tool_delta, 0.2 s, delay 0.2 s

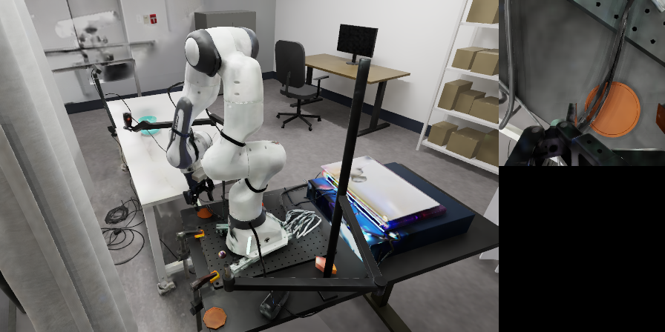R -186 792 1004, 26 95 -17, -58 1 -82, 79. Camera 836, 0 51 86, 100 0 0

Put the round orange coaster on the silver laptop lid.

R498502498517501443501
